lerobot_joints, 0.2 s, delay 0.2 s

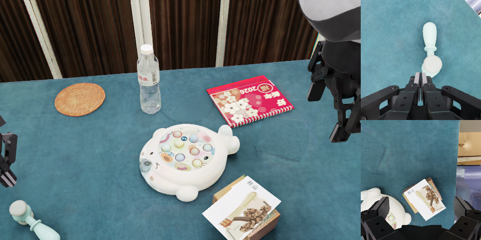R joints 0 -41 0 -154 -1 113 44, 326 -253 310, -1 -1 -100, -100 -2 1, 85. L joints 13 -3 4 -148 -12 131 110, 371 332 132, -18 -23 -96, -78 62 0, 1. Camera -3 -9 665, 69 -3 -72, -6 -100 -2
{"right_j1.pos": 0.4, "right_j2.pos": -41.0, "right_j3.pos": -0.4, "right_j4.pos": -154.1, "right_j5.pos": -0.7, "right_j6.pos": 112.5, "right_j7.pos": 43.9, "right_grip.pos": 100, "left_j1.pos": 12.7, "left_j2.pos": -2.6, "left_j3.pos": 4.1, "left_j4.pos": -147.8, "left_j5.pos": -12.0, "left_j6.pos": 130.6, "left_j7.pos": 109.5, "left_grip.pos": 1}

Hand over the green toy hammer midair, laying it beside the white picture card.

{"right_j1.pos": 0.4, "right_j2.pos": -41.0, "right_j3.pos": -0.4, "right_j4.pos": -154.1, "right_j5.pos": -0.7, "right_j6.pos": 112.5, "right_j7.pos": 43.9, "right_grip.pos": 100, "left_j1.pos": 14.0, "left_j2.pos": -1.8, "left_j3.pos": 5.5, "left_j4.pos": -146.9, "left_j5.pos": -11.8, "left_j6.pos": 129.1, "left_j7.pos": 111.7, "left_grip.pos": 0}
